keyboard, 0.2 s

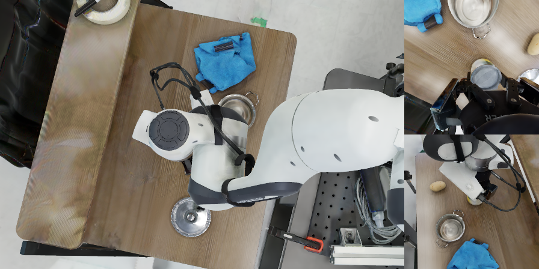R -46 1127 114, 3 100 2, 41 1 -91, 65. Camera 1175, 0 99 13, 100 0 0

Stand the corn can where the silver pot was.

> d1 x40
